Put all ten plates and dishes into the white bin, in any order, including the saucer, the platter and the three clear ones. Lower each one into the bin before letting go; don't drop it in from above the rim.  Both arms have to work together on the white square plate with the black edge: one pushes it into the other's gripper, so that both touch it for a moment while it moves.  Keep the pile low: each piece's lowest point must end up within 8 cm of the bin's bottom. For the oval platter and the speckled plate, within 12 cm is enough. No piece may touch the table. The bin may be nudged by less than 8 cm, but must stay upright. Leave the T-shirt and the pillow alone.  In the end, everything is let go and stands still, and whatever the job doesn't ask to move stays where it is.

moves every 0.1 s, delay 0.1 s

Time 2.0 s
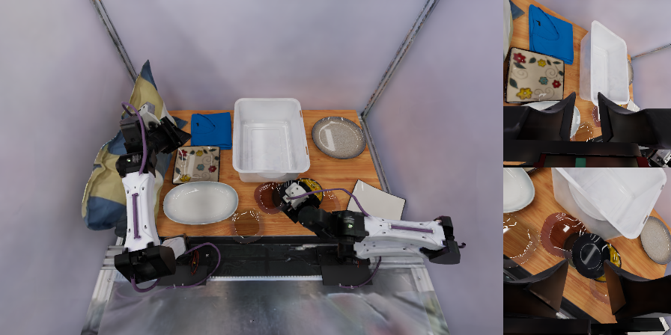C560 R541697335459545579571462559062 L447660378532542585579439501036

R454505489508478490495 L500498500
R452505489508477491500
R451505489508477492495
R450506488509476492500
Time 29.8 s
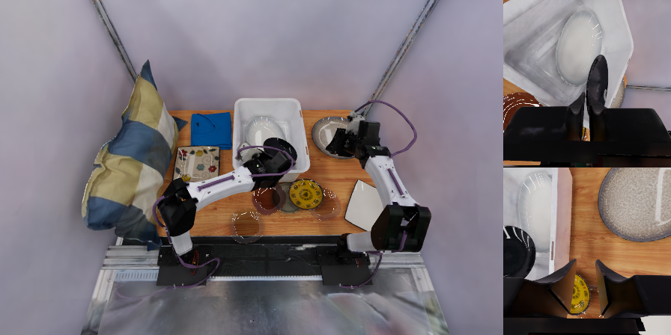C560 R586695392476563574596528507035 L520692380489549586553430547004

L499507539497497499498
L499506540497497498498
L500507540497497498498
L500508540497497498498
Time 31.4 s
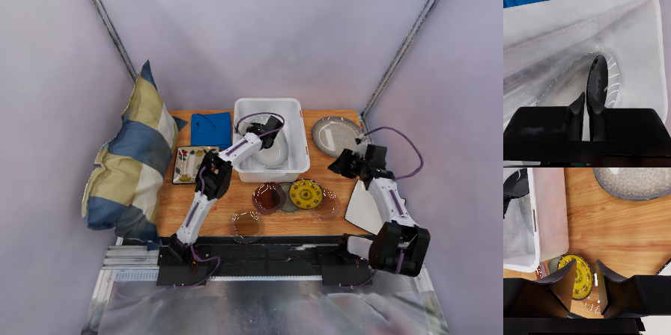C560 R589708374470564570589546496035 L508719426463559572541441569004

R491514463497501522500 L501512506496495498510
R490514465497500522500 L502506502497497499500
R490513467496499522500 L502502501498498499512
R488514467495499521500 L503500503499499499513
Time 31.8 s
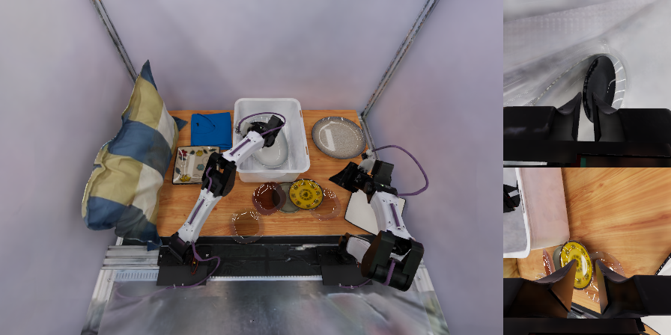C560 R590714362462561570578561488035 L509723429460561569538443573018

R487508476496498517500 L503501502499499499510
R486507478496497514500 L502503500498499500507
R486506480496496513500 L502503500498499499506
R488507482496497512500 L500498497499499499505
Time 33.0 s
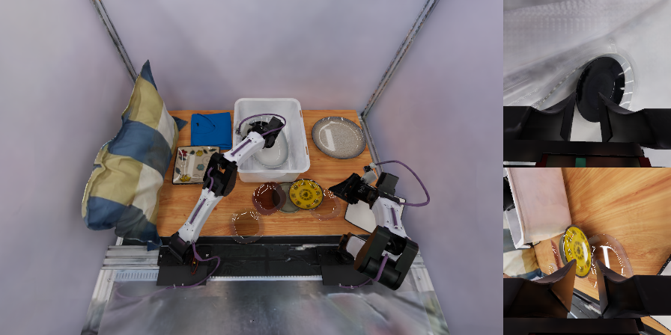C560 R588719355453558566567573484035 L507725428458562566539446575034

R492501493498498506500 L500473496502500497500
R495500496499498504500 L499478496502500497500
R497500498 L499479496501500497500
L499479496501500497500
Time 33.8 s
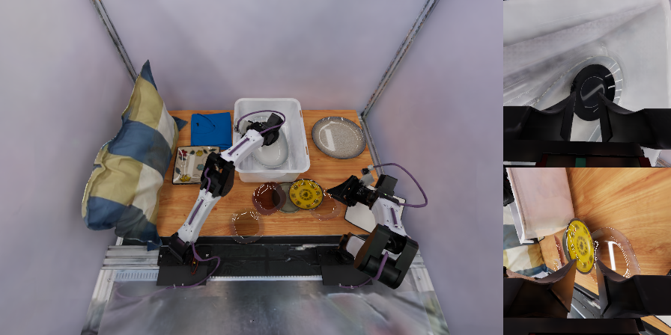C560 R586719353448557564563576484035 L507718428460561568537442573034

L501505498
L502507499
L502506500
L502505501
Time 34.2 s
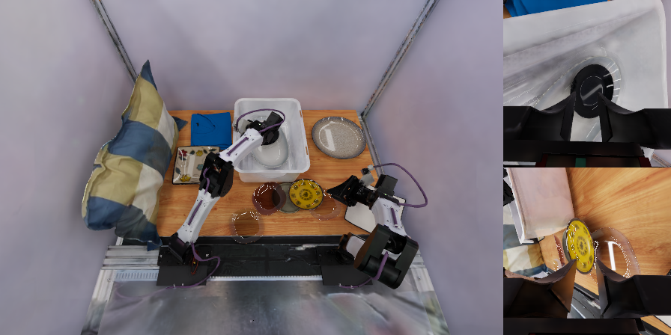C560 R586719353448557564563576484035 L507717427460562568537443574034

L502505501
L501505501
L501505501
L501505501
L501505501
R498513500501501502500 L500502499501502500500
R496526500503501505500 L500498497501504500500
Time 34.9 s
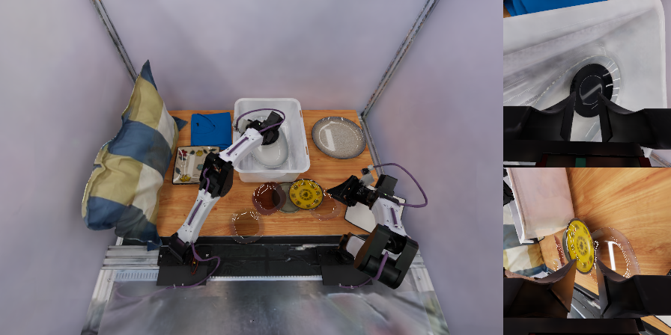C560 R586720353448557564563576484035 L507716427460562568536443573034

R491529502503501507500 L498490490502510498500
R489520506505501508500 L496472483503516496500
R488503514508501504500 L496450479507521492500
R485495518509500502500 L499433482512524488500
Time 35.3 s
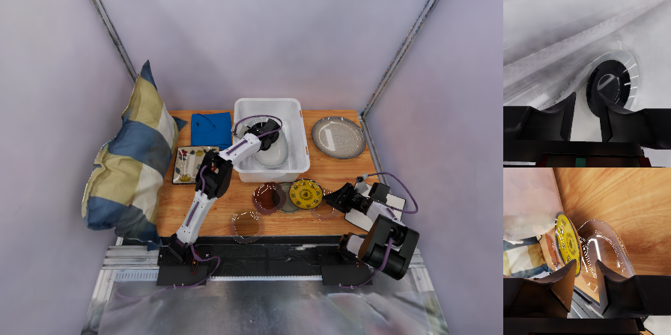C560 R584730351446556563558579480035 L505723421464566567543448574034

R484493515507500501492 L501436481514525488500
R488493513505501500492 L502450477512527490500
R496494512504503499466 L502462473510527491500
R501495510504504499471 L502467471509528492500
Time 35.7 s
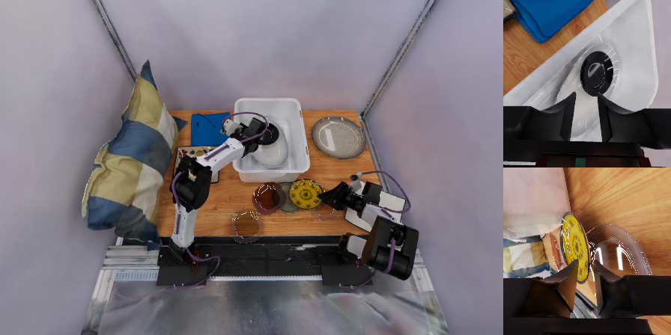C560 R578729353442551563556581485023 L503708413486562577551438560034

R503497507503504499481 L501466470509528491500
R503497506502503499500 L501462469509529490500
R504491502503502498500 L502460468509529489500
R505486499503502498500 L502462466508529490500
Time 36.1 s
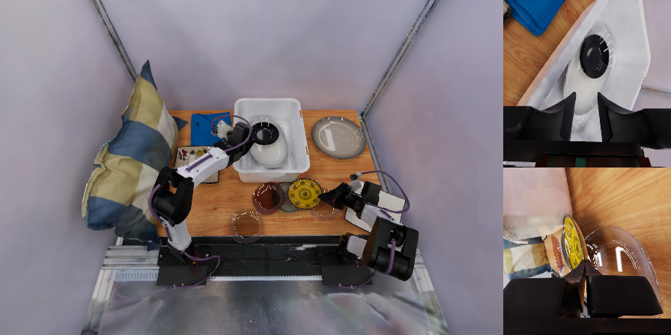C560 R578729353443551564556582485003 L500702404509560580557432545034

R507475491503502498497 L503465466507529490500
R506467483502501499497 L503469465505528491500
R506460478501501499497 L504476470504524493500
R502455475 L505482475504520494500
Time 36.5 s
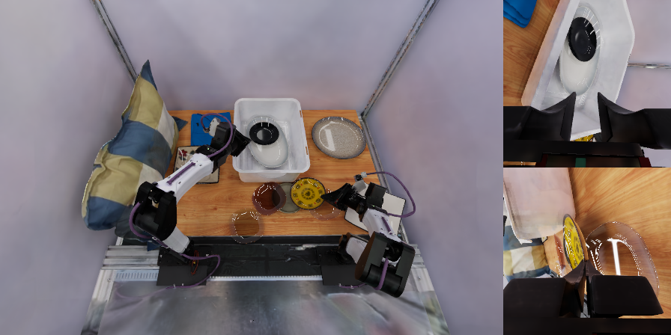C560 R581724351447551568558580485003 L499692396531555578558425530034

R497454473500498503497 L505491481503515497500
R493454472499498504497 L504498485501510499500
R489453475499498505497 L503499490502507499500
R487453479499499505497 L502499491502505500500
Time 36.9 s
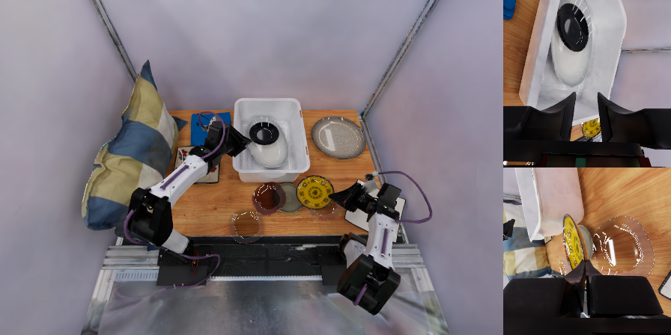C560 R584711346452551571560578485003 L500689392542553574558422523034

R487462485500499505497 L501499492502504500500
R487467490499500505497 L500499493502504500500
R488472495499501504497 L500498494502503500500
R489471499500501504497 L501496497502502499500
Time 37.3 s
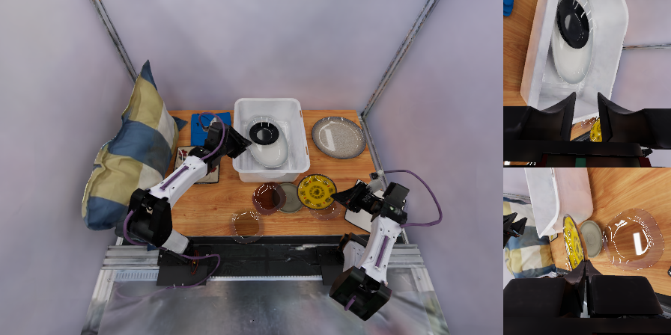C560 R582701342452551572560579484003 L500690390544553572559422521034

R492473501500502502497 L501496500
R494477502500503502497 L501497502
R497482502499504501497 L500498502
R497484503500504501497 L500499502
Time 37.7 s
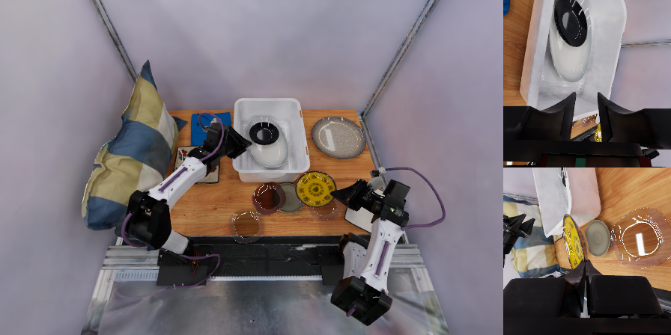C560 R580696342452550572559579485003 L500689390545552573559422520034

R498484504500504501497
R498483505501503500497
R498481507502503499497
R499481507503503499497
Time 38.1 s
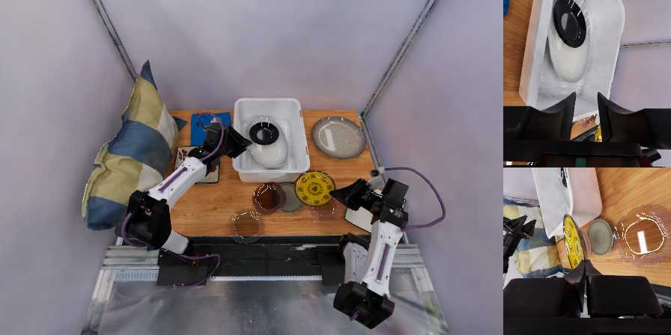C560 R578695342453551572558580481003 L500688390545551573559421519034

R500484507503503499497
R503485507504503498497
R503486507504502498497
R502486506505501498497
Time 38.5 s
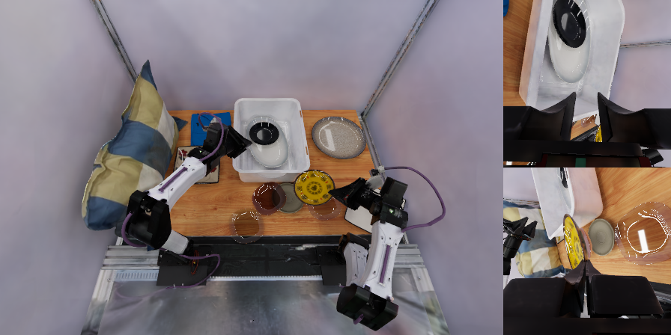C560 R578694342454552572557579479003 L500688390545551573559421519034

R502485506505501498497
R502487505505501498497
R501492503503500499497
R500497501
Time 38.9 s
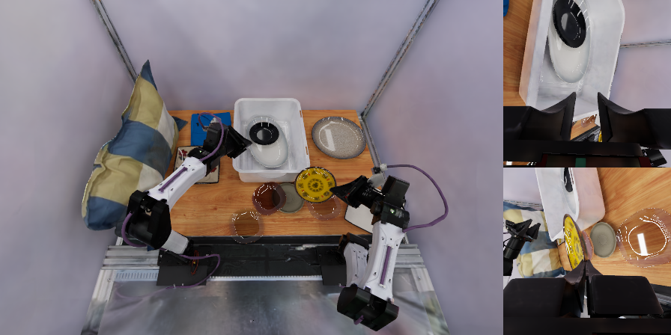C560 R578691344456550575558579481003 L500688390545551573559421519034

hold
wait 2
R498498505500501500497
R496496509500502501497
R492492521500506501497
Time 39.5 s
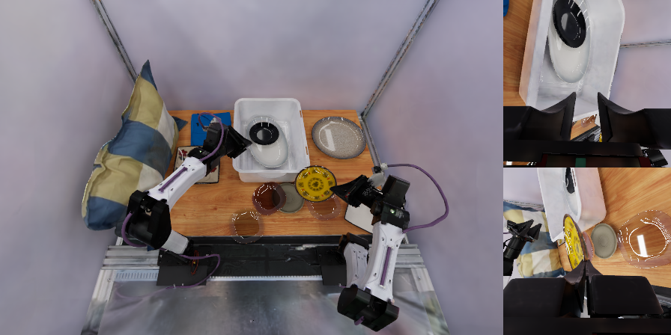C560 R577690344455550574558579482003 L500688390545551573559421519034

R491489531499510501497
R490488541499514501497
R492488548499518501497
R494490553500520500497 L502501496502501502500
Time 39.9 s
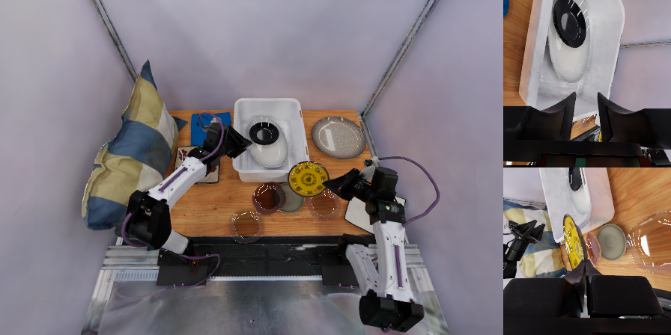C560 R571688350455551573557579480003 L500688390545551573559421519034

R495491555501521500497 L504501491503503504500
R494491555503521499497 L510502480507505510500
R493492555504520499497 L515500470511508514500
R492493553504519498497 L520497461515511518500
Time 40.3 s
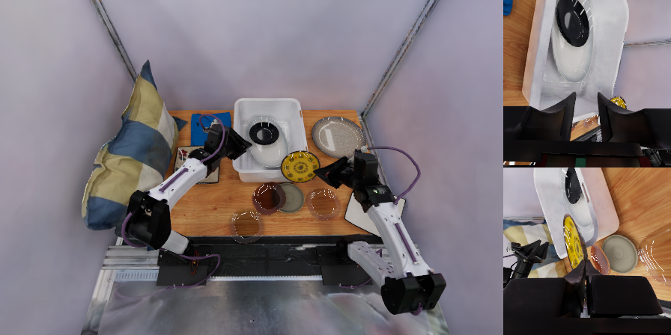C560 R564690363463556574555577468003 L501691388544553573562424518034

R491492553504518499497 L519496459518511520500
R491494552504518498497 L516500462519510522500
R490497551504517499497 L514505464519509523500
R489499549504517498497 L514508467519508523500
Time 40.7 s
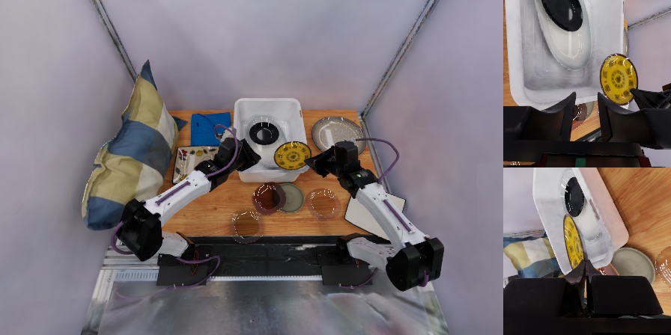C560 R558692375473559576553575461003 L509691374545551573576434499034

R489501548503516498497 L513508468519508523500
R488502547503516498497 L512508470520507523500
R488503547503515499497 L512508470520507523500
R488505546503515498497 L511509471520507522500
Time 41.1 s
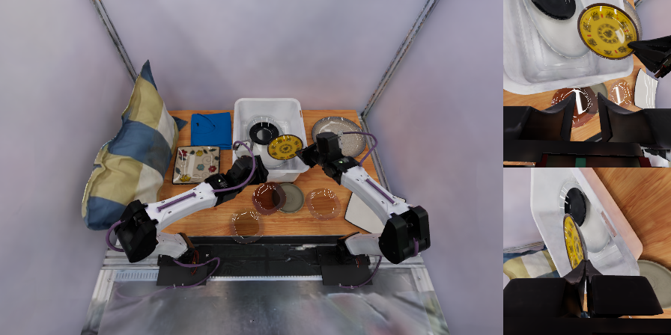C560 R551695388481562576551573454003 L516696362544550575586454480034

R488506545502515498497 L511510472520506522500
R488508544502515498497 L511512474520506523500
R488509542501514498497 L512516475519505524500
R489511541500514498497 L511521477518505525500
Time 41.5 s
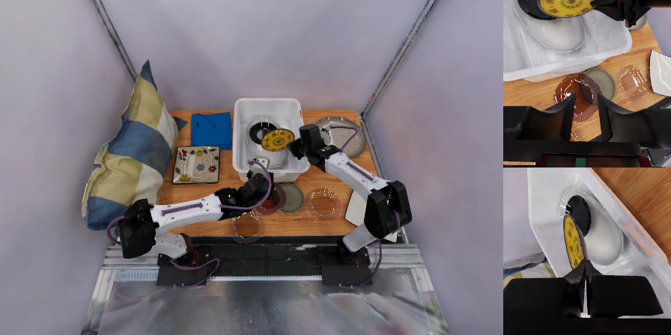C560 R543700400489564576547571448003 L522698351544546578590475464034

R490513540500515497497 L510523478518505525500
R490516537498515497497 L508522479518505525500
R492521533497515496497 L508521479519505525500
R493525530495515495497 L508520480519505525500
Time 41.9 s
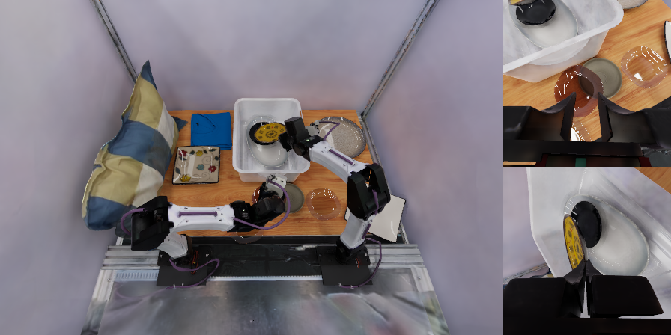C560 R535704412495564576542571443003 L528705342541544580589501454034

R495528529494516495497 L508519482519505525500
R497531527493517494497 L507516485519505524500
R498533524492518494497 L508512487519505523500
R503534516491518493514 L508507489519505522500
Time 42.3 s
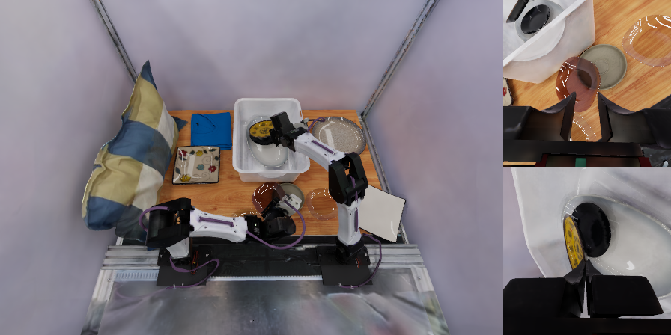C560 R528712423503568573536568436003 L531714335538542582580529448034

R507533510490517492500 L509505490518505522500
R512528503489513490509 L509501492518505521500
R515525500489510488500 L508500494517505521500
R517523497488507487512 L506498497516505519500
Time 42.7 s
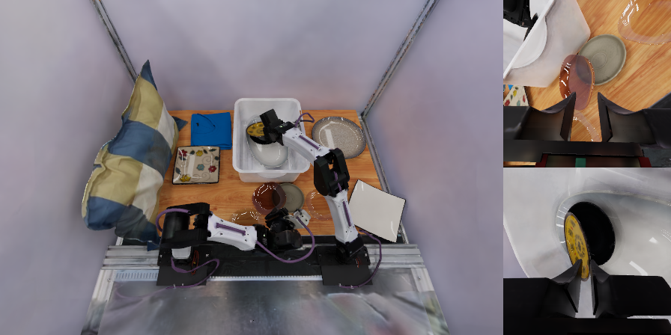C560 R524719430511573567528563427014 L533719331536538585565555448034

R517524496488505487514 L505497498515504518500
R517523493489504488517 L504495500514504515500
R518521492490503488507 L504494500512503513500
R520512489492503489505 L503493500510502510500
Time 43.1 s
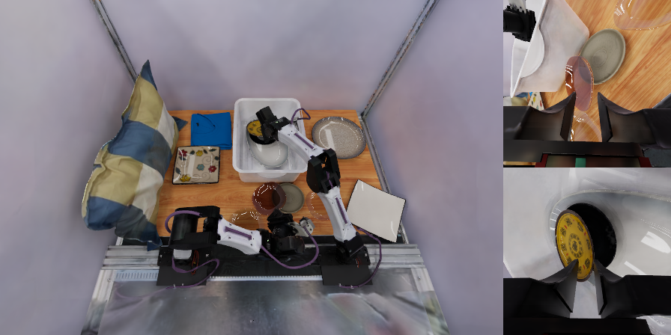C560 R523723431515577562530556423033 L534720331535535587552570451034

R521503487494503490500 L502493500508501508500
R521499486495503491500 L502494499507500506500
R520498488496503492500 L502495499505500504500
R520495488497503492500 L502496498504500503500
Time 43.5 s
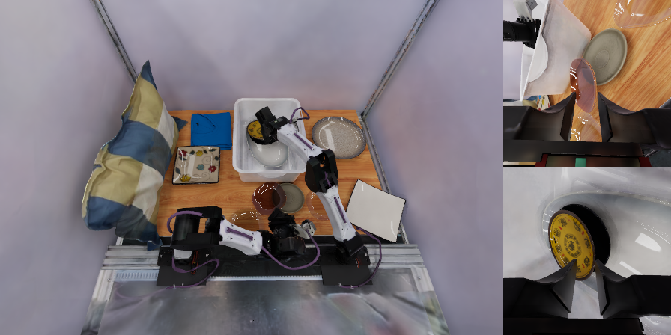C560 R524724430517579560531553421033 L534720332534534588548574453034

R520491489498503493500 L502496498504499502500
R521488488498503493500 L502496498504499502500
R521486486498503493500 L502496499503499501500
R522484485498503493500 L502496499
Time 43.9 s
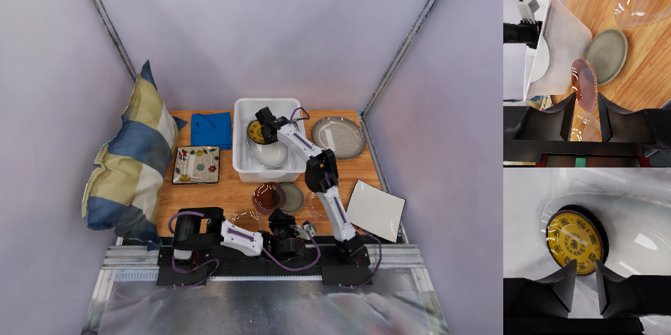C560 R524724429517579559531553421033 L534719331534533588546576454034

R521484486498503493500 L501497501
R520485488499503493500
R519488489499503493500
R519490489498503493500
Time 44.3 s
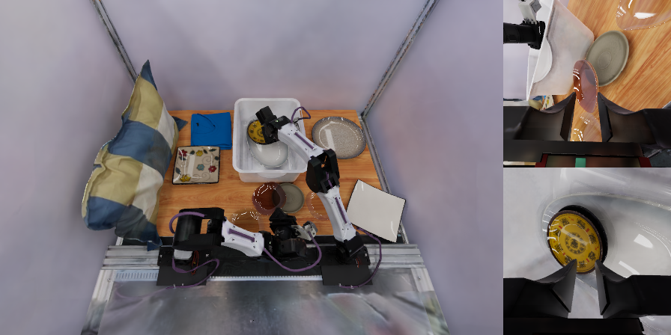C560 R525723429517579559531553421033 L534718331533531589546577456034

R519491489498503493500
R519490489498503493500
R518490491499502493500
R514492494500502495500
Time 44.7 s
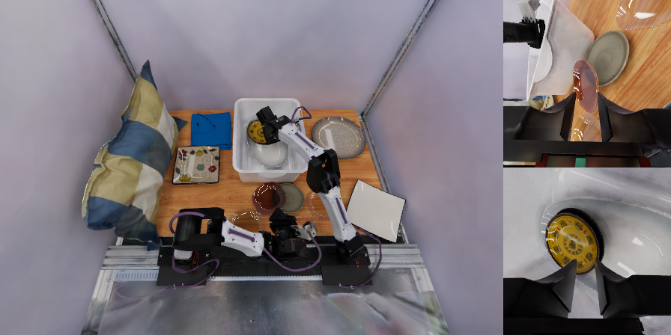C560 R527721427520579558531551420033 L534718331533531589546577456034

R509497497500501497500
R504504499
R501507500
R499506500
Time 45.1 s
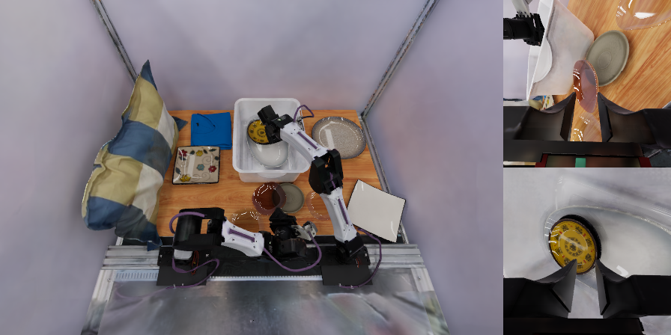C560 R529718426523578558532551420033 L534718331533531589546577456034

R499506501
R498505501
R499505501
R498505501
R498505501
R498505500
R498505501
R499501500501497499500 L498509503501502498500
R501497499502495499500 L496517506503504496500
R505487497506490498500 L493526508504505495500
R507468497510485499500 L492531509505506495500
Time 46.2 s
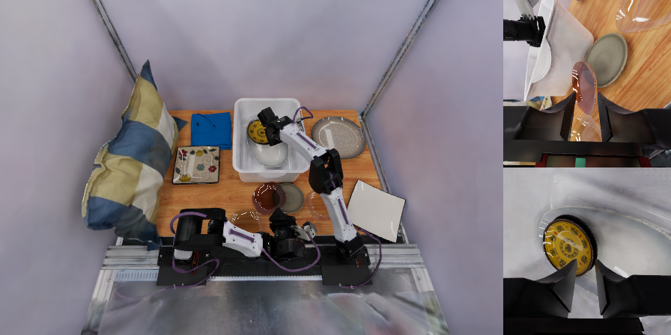C560 R531725424525579556537546419033 L534722332536528589547577456034

R509443499517481502500 L496523513504507492500
R510425505522478505500 L500513515504507489500
R514425507524476506500 L501503518503506490500
R515434507523475505500 L502498519502505492500
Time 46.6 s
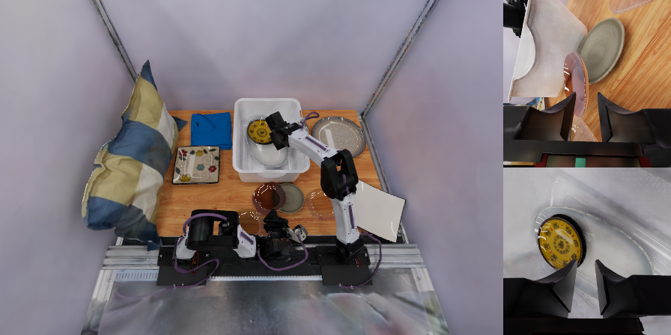C560 R537714419516573567550552431033 L531730335541523588548576457034

R515443505522474505500 L501495517501504495494
R514448503521473504500 L499497514501503497494
R513446501521472505500 L498500508500503499467
R513442501522471505500 L497502504500503501471
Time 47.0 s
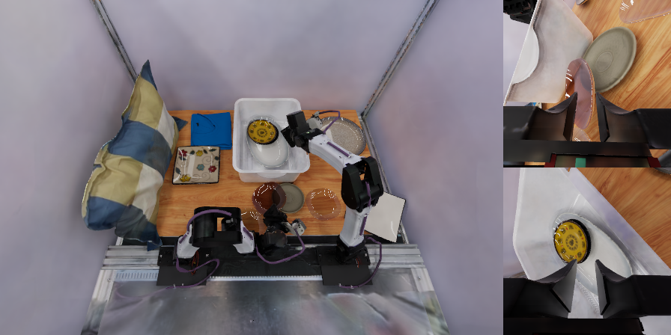C560 R545707418502565576560560447033 L532728340543520588552574458025

R511440500522471505500 L496504502500503502481
R510442498522471505500 L495505501
R503450497519475505500 L495501497498503502500
R498458496516478504500 L495496492497504502500
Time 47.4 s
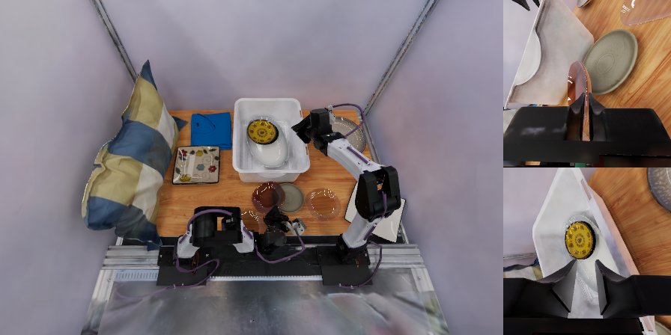C560 R555695418482553583567568471033 L532728340544519588551575458003

R491467497513484504500 L495486483496506503498
R489473498510488503500 L495475475494508503498
R490477499508491503500 L496465470494509503498
R492477500508494503500 L497460468494510503498
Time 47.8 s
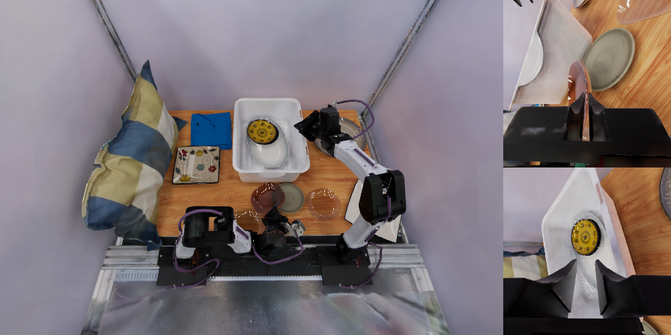C560 R554693417474550583569570480033 L531724337547523585548575454003

R494477501508495503500 L495462471494511505498
R495477501508496503500 L494464475494511507498
R496479501507496503500 L495460479495512508498
R498484501505498502500 L497455482495513507498
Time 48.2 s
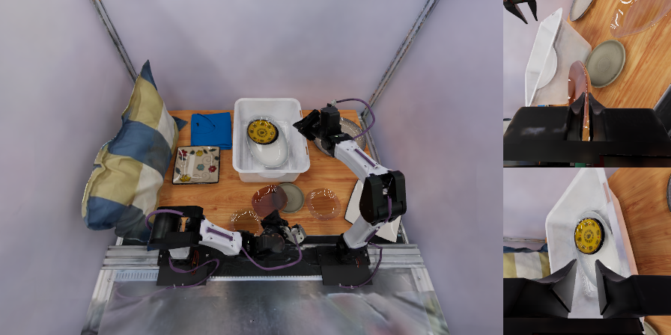C560 R553690417470547583569571485033 L531712329554528579542573446003

R499492501502499501500 L497454488496515506498
L496457492497515507498
R500503500 L496469495498513507498
R500503500 L497474500499512507498
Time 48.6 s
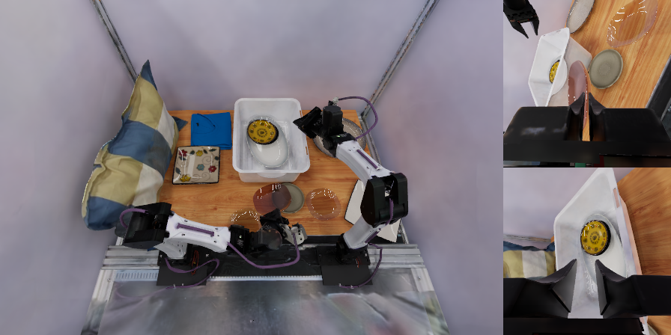C560 R553686417468543585568573489033 L531698325564533569532571437003

R500503500 L496477504500511506498
R500503500 L496477506500510504498
R500503500 L498473505500510502498
R500503500 L500473503500509500498
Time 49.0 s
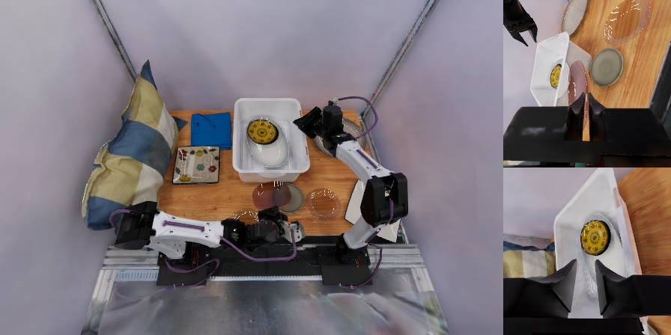C560 R553686417468543585568573489033 L529695327567538564522572434003

R500502500 L501477501501507499498
R500502500 L500480501501506499498
R500502500 L500480503501505499498
L500477505501505498498
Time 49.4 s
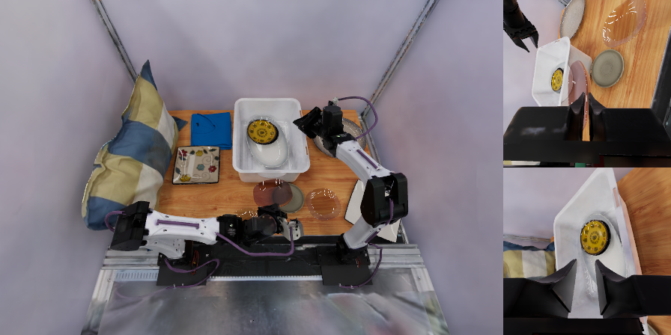C560 R553686417468543585568573489033 L529693328569540561517572433003

L500474506501505497498
L500474504501505496498
L501477502501504496498
L501480500501503496498
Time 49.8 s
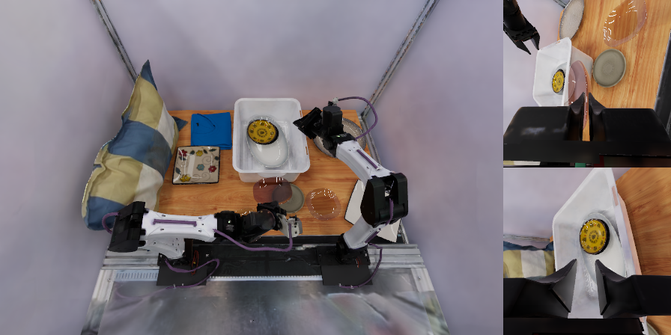C560 R553687417468544584568572488033 L529692329570541558515572432003

R500499502 L501482500501502497498
L501482500501502496498
L501481500501502496498
L501482501501501496498
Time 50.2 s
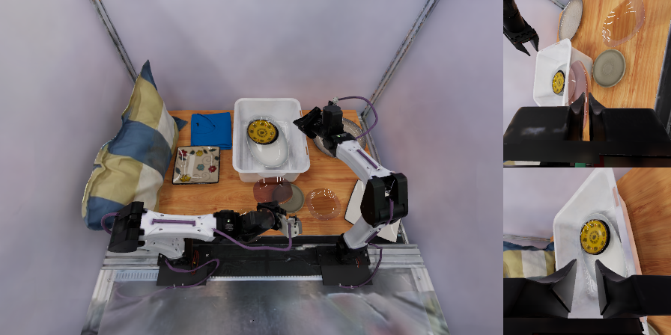C560 R553686417468543584568573488033 L529690329571541557514572432003

R499502501 L501487501501501497498
R500502501 L500495501
L500502500
L500504500
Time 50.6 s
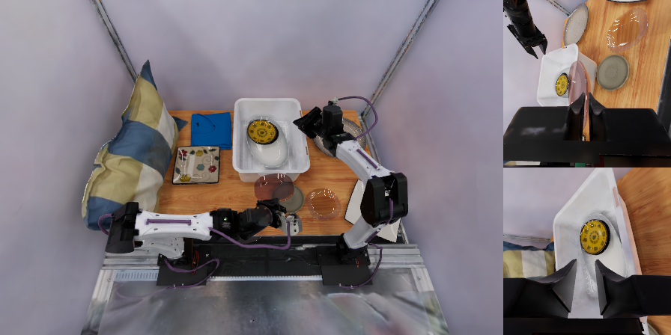C560 R553687417468544584568573488033 L529686330573538557516572432003

L500504500
L500503500
L500503500
L500504500
L500503500
L500503500
L500503500
L500503500
L499501504500501501498
L499499509500503501498
L499495521500507502498
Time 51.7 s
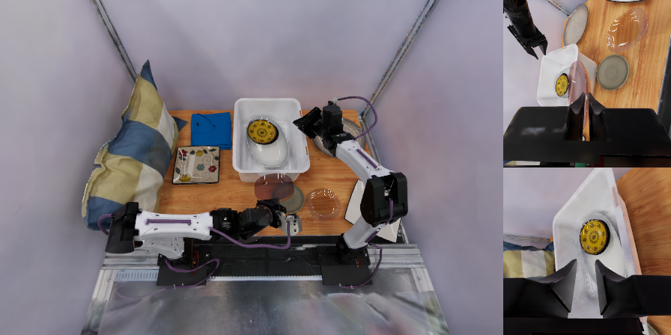C560 R553687417468544584568573488033 L529686330573538557515572432003

L498490529500511502498
L499488534500515502498
L501484534500519501498
L505483531499522499498
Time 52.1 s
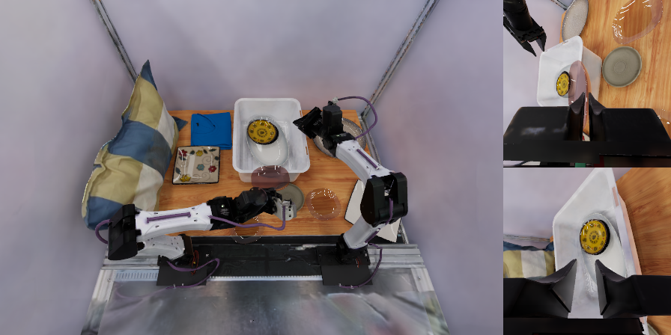C560 R553687417468544584568573488033 L526688342573543554510571430003

L507487530498523499498
L509496528498523500498
L510504527497523502498
R499500495501499498500 L509509526496523502498
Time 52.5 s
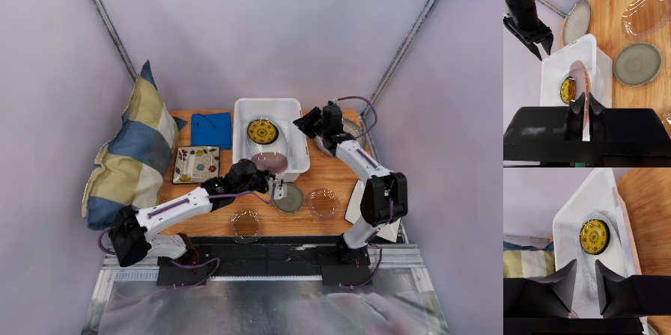C560 R553687417468544584568573488033 L524685357579544543501569428003

R499499489502498495500 L508509526496522501498
R498499476504494489500 L507509526496521500498
R498499464506492483500 L507512524496521500498
R498499451508490478500 L506515523496520501498
